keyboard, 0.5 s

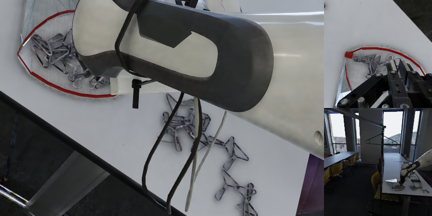R 207 607 426, -1 100 7, -95 2 -31, 12. Camera 696, 41 76 50, 88 -47 0

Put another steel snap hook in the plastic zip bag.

> a21 f25 w57 i1 e8 j1 x12
